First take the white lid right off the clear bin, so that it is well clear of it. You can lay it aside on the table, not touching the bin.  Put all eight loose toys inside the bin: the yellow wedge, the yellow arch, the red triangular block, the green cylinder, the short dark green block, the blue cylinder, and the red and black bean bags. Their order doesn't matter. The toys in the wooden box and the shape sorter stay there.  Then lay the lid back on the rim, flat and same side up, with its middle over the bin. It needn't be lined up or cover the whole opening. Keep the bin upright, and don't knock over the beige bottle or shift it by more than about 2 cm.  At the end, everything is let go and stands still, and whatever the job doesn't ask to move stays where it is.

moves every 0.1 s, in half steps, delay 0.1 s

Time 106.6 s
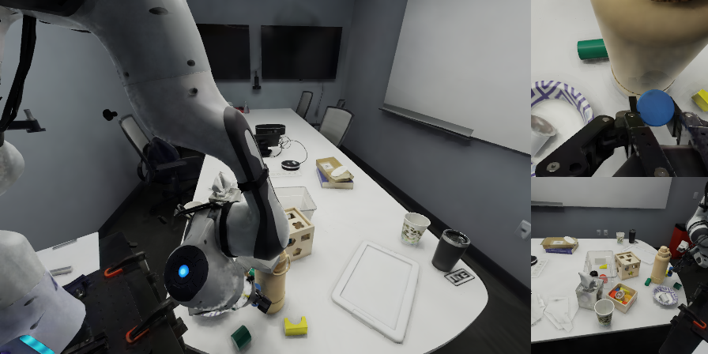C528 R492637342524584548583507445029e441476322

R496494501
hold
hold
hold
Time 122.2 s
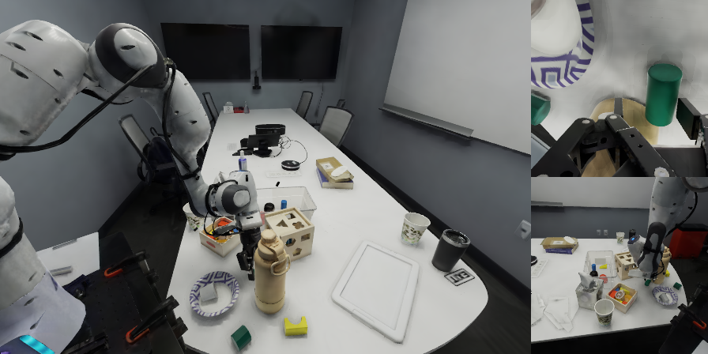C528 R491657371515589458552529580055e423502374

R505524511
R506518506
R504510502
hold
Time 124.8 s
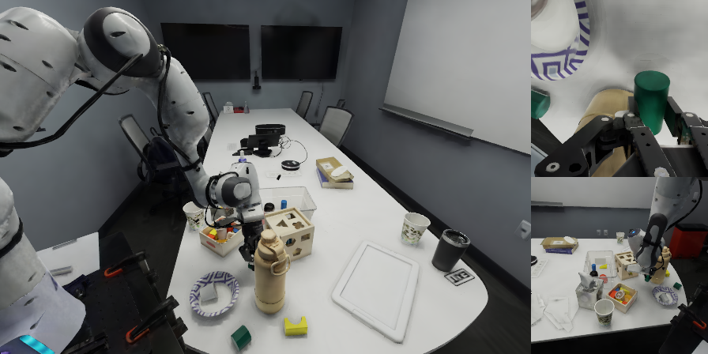C528 R492650374513591461554526580030e422496370

R499438487
R500444489494498497490
R502452490494498497490
R503466489494498497490
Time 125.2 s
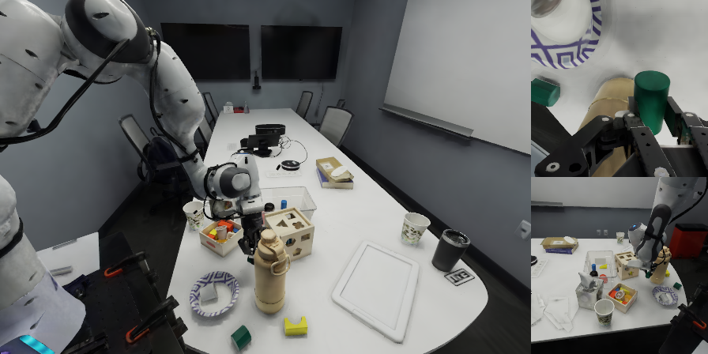C528 R492642374513591461554526580030e420490368

R503478489494498497490
R505486487494496497490
R507490487494496497490
R507490487494496497490
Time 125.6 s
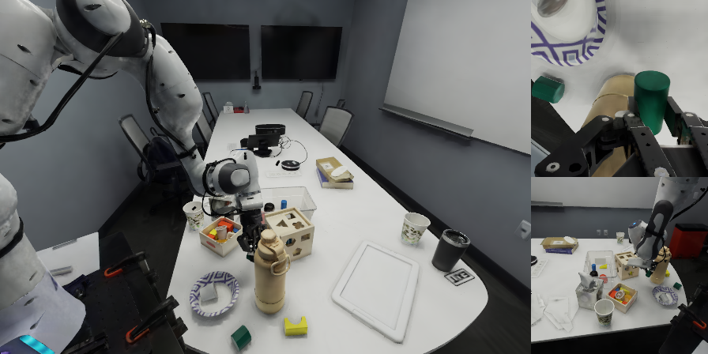C528 R491641374513591461554526580030e419488367

R509490489496496496490
R506490492
R504494496
hold
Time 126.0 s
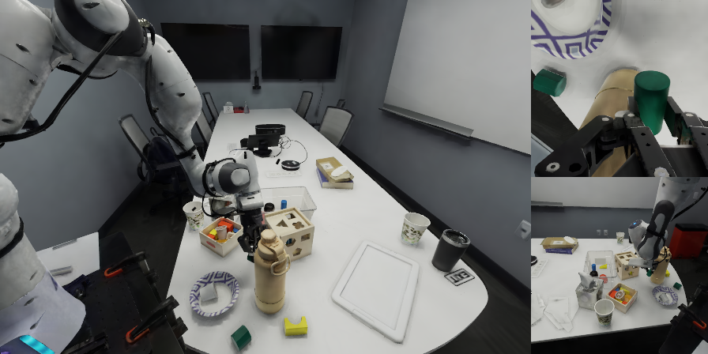C528 R492640373515590460552527581030e419488367

hold
hold
R500486503
R503470506
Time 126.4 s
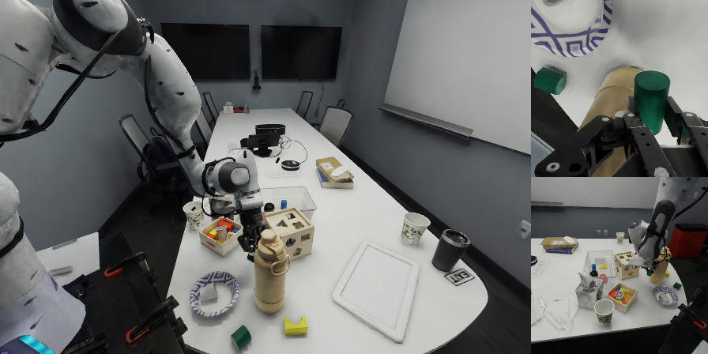C528 R492639373515590460553527581030e418488367

R503456509501504499490
R503446511
R503444514503504500490
R502444517503504500490
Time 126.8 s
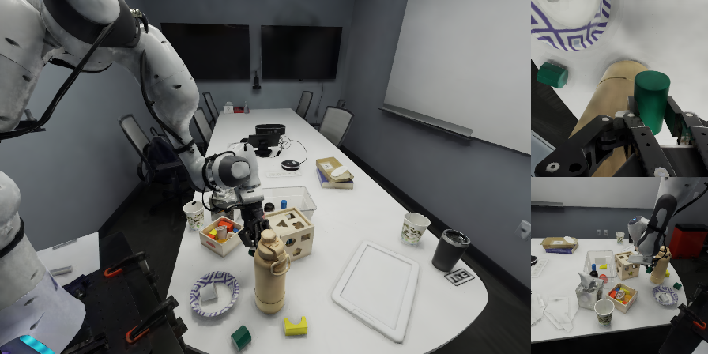C528 R493634374516590460554526580030e417485365

R508438528504508499490
R512432538506510497490
R528426576511516495490
R544422607514522492490
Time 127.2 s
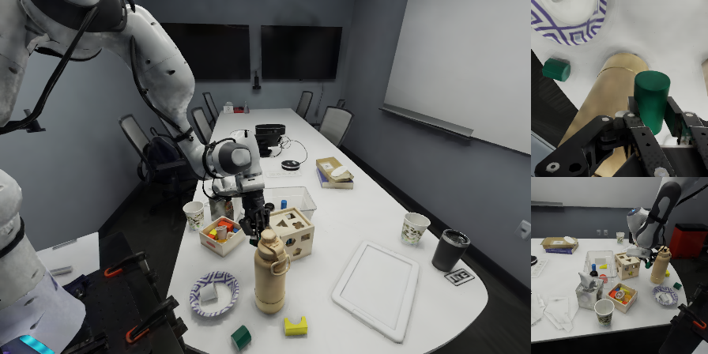C528 R494625378515591462557524579030e415480362

R559438640520528489490
R566462661523534489490
R567490674524536491490
R572514680523536492490
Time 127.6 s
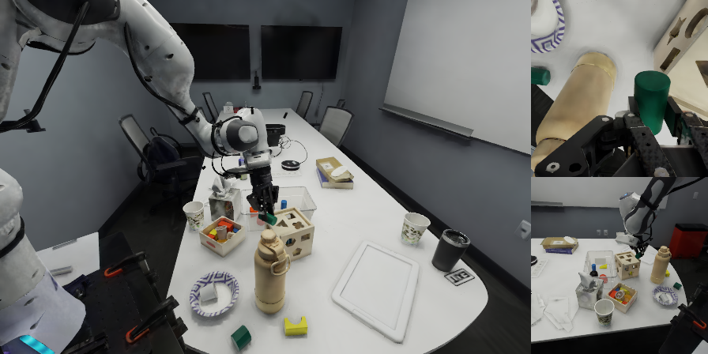C528 R502613395517594469568512572030e414479361

R577532681523538492490
R582542682524538493490
R581552680523538495490
R579558679524538496490
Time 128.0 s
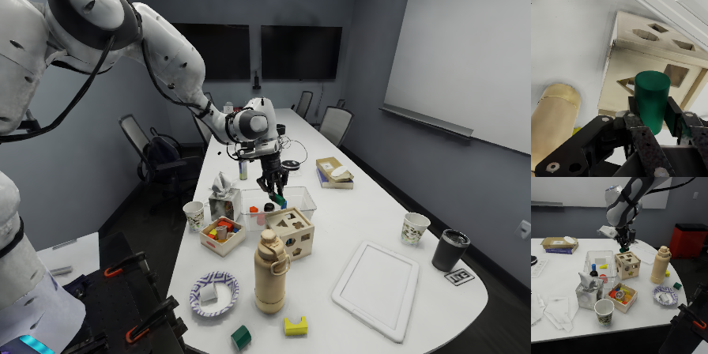C528 R511610418518596478581499559030e418488367

R574574670527540496490
R567590663528540498490
R555620636530540499490
R543642614531540501490
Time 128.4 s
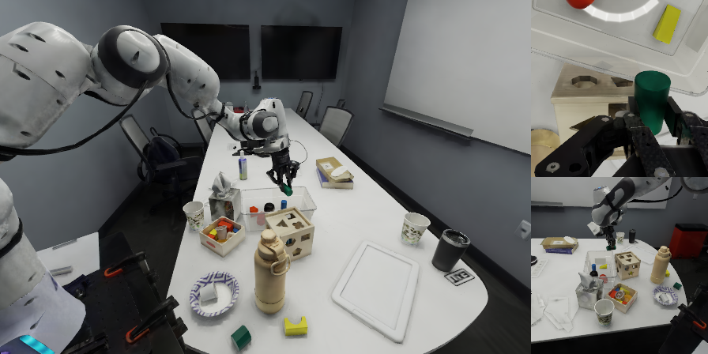C528 R522615441519597487591487539030e426507374

R526668580530538502490
R514680555530534502490
R508674543527528502490
R502662534525524503490
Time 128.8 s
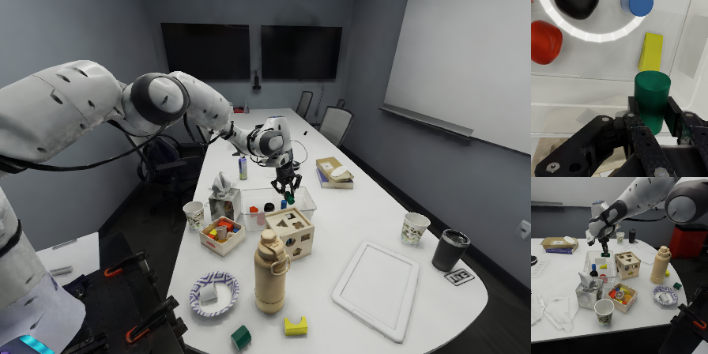C528 R525632447518598493596484522030e431523376

R501636533521516502490
R499614531518512502490
R499590528514508503490
R497574528513504505490
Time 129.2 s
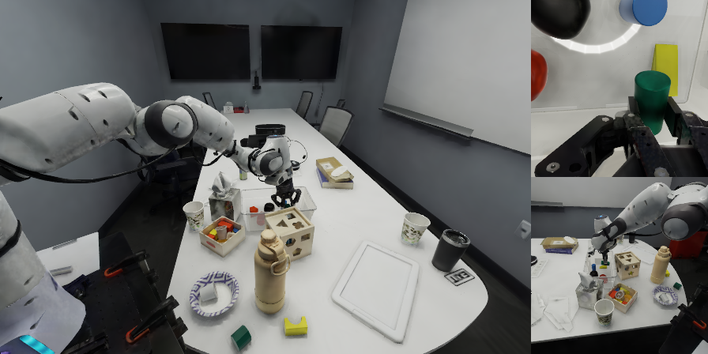C528 R525648448519598497597482513030e433535375

R497556528513502505490
R495546524511502506490
R492540521511502506490
R490536518510502507490
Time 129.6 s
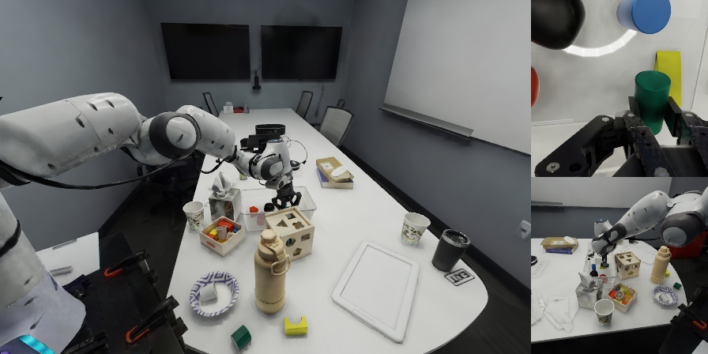C528 R526652449520598498597481512030e434540374

R487536515510502507490
R487536515510502507490
R490534513507500504490
R495522513
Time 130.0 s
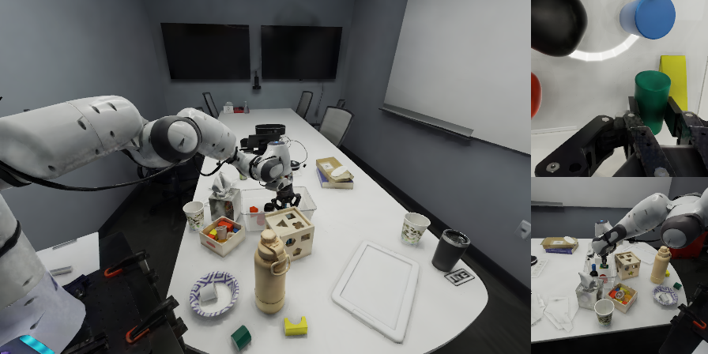C528 R525655450517598500598483510030e435542374

R500508511
R503496511
R504492507
R503492503
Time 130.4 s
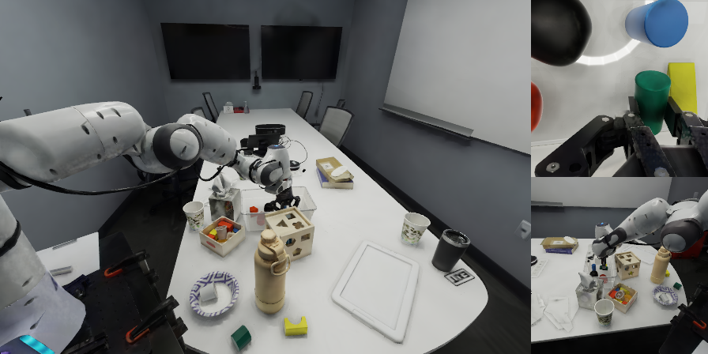C528 R525657451517599502598483510030e435546373

R501496499
R499500496
R499500496
R499500496
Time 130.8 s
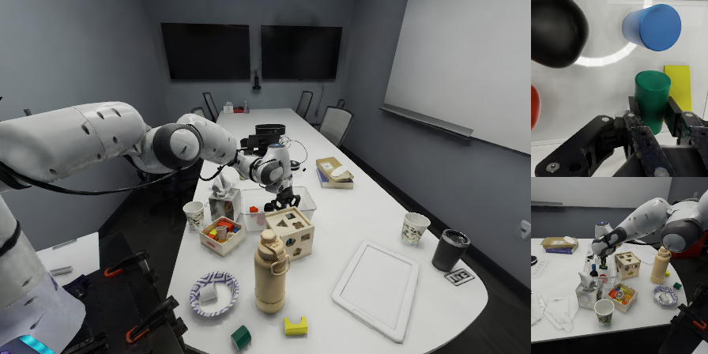C528 R525657452517598502598482510030e435546373

R499500496
R497500494
R497500497
R496500496
R497500497
R497500497
R497498497
R497496500
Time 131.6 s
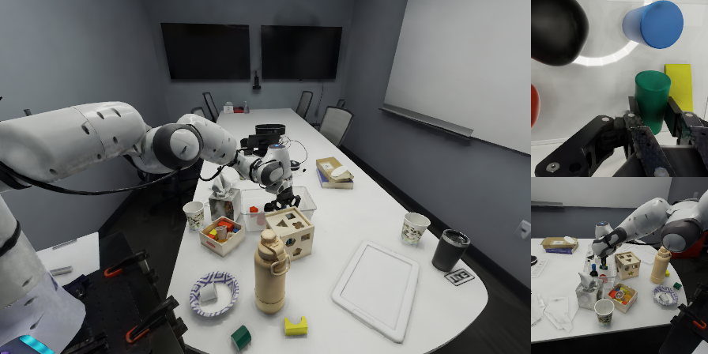C528 R525657451517598502598482510030e435546373

R497496500499500501514
R497494500499500501514
R497494500499500501514
R497496500499500501507
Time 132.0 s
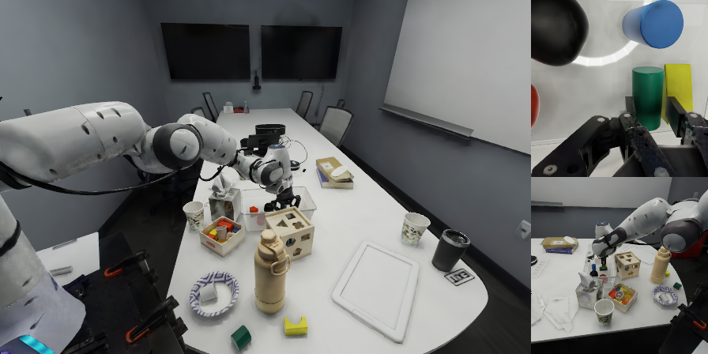C528 R525657451518598502598482510040e435546373

R497498497
R496500496
R496502496
R497500497
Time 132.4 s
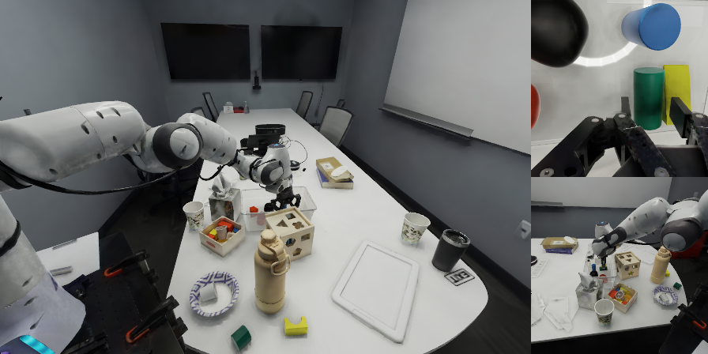C528 R525657452517598502598482510043e435545373

hold
hold
hold
hold
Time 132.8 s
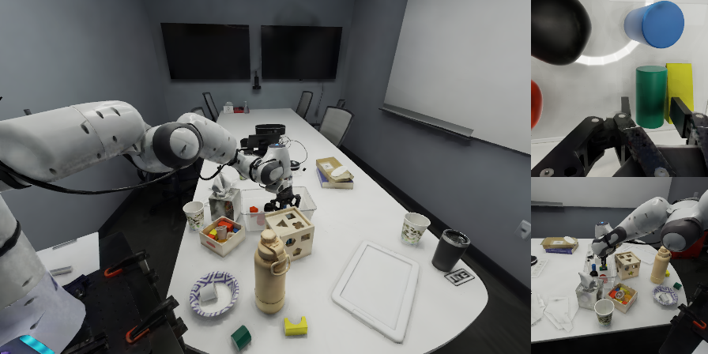C528 R525657451517599502598483510043e435545373

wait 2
R500478500
R500454500
R499404499
R494362494
R478334477
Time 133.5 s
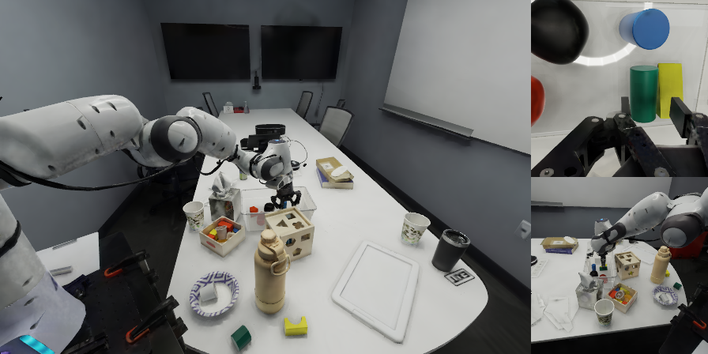C528 R525647453517598503598483511043e434536374

R459322457497498503500
R431346428494496503500
R409372407494494503500
R388412386494492503500
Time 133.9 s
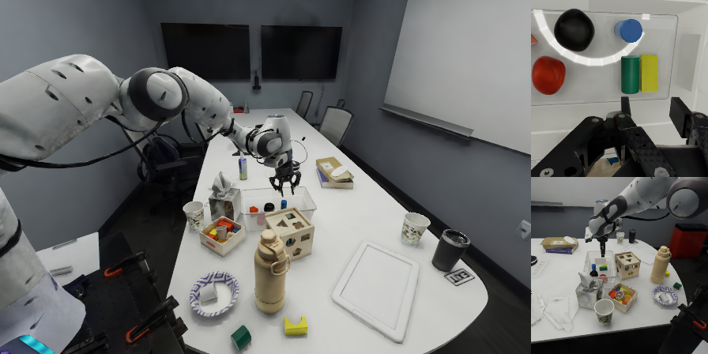C528 R522625452516599504598483513043e429516375

R374448368494490503500
R359482344491490503500
R352502331493488501500
R350504328494488500500
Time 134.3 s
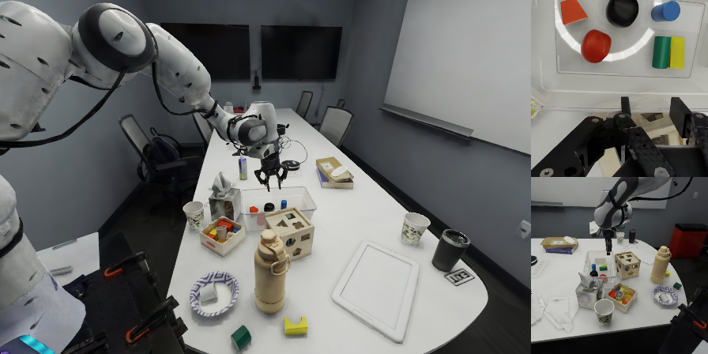C528 R505616439513599503597486519043e419492370

R351496333497486500500
R367482334499486499500
R382472333501484499500
R413468323503484500500
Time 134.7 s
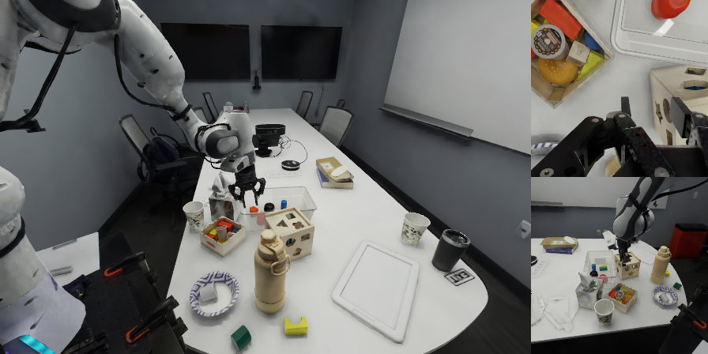C528 R482619416510599499596491526043e410477360

R436468315504484499500
R473468310504484499500
R499470308506484497500
R527470314507486499500
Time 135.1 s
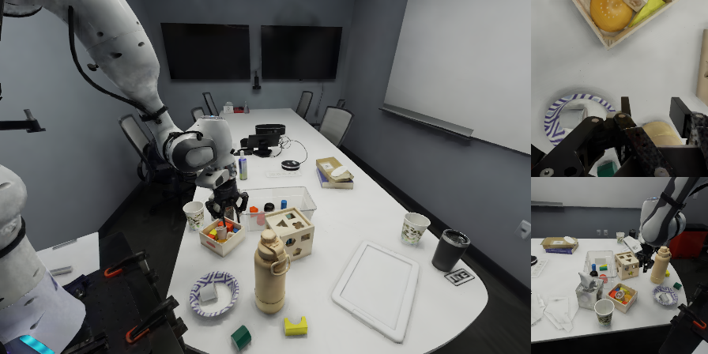C528 R469619389507600497593494535043e407466347

R548470319507486499500
R559472339507488496500
R564472356506490494500
R561480378506490494500
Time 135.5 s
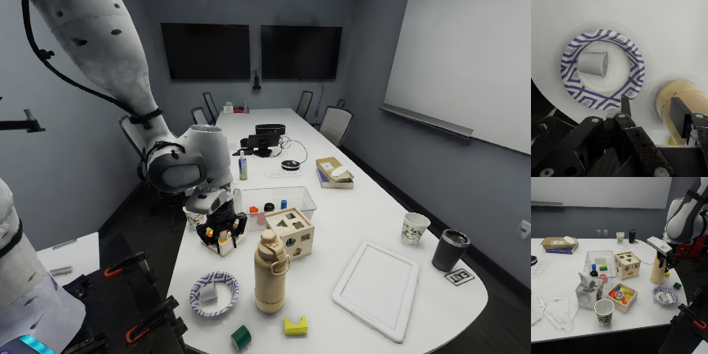C528 R470618361504600498590498543043e409461333

R559486391506490494500
R562504394504490493500
R563520393504488493500
R562546400503486494500
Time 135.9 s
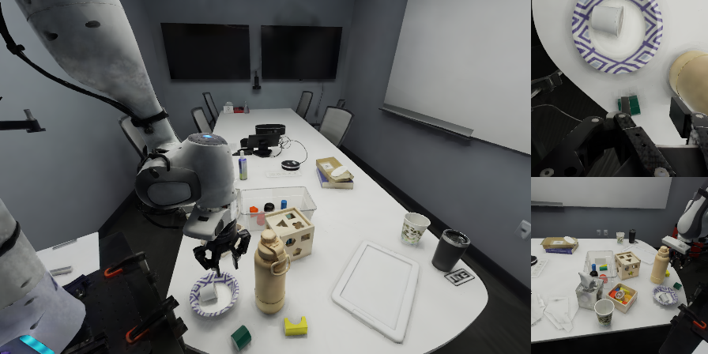C528 R474619343501600500587499549043e413460327

R562570402499484496500
R558596419497482497500
R559618438496480498500
R557620462497482500500
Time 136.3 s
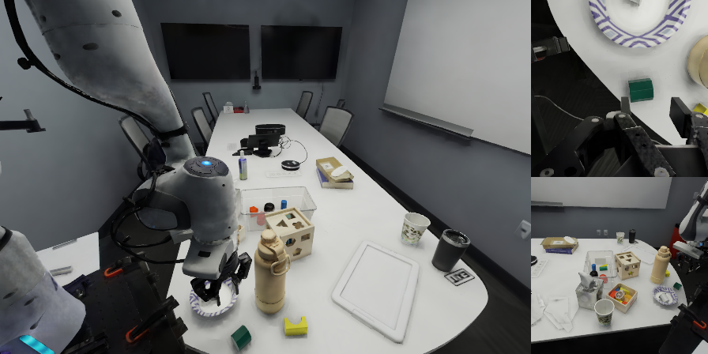C528 R475628329500600502580499560043e424465325

R556618477497486500500
R555596489497492497500
R552576494
R551548495499500493500
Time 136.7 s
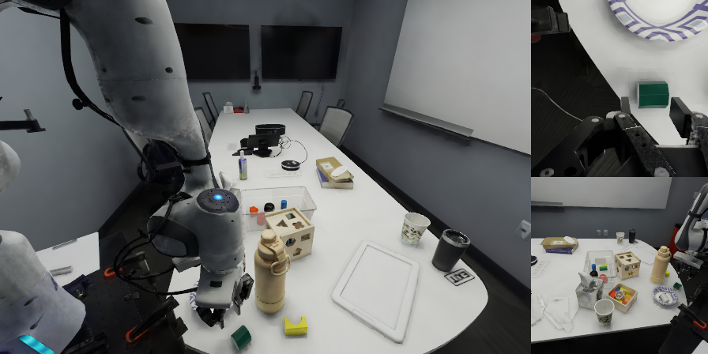C528 R476641327497600500575502566043e437473326

R548530495499504493500
R548516493499504493500
R548510493500506492500
R547508491500506492500
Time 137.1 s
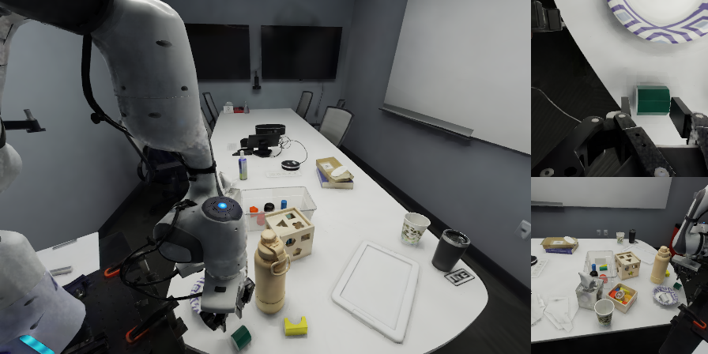C528 R477644328496600500574503567043e441477326

R544510491499506493500
R537510490500506494500
R526510492
R513508493
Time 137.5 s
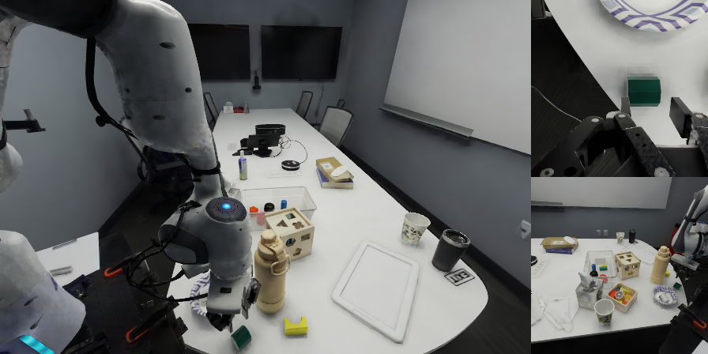C528 R481645327499600500575500566043e443478326

R503504497
hold
R496496504
R497496503
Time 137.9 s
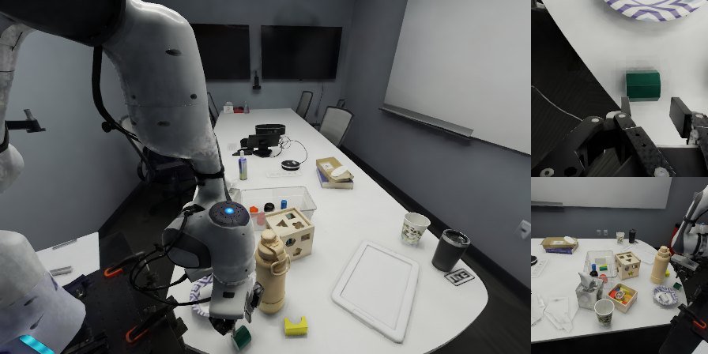C528 R482646326500600500576500565043e444479325

R497494503
R497494500
R497496500
R497496500
R497496500
R497496500
R497514500500496500522
R497534500500492500522
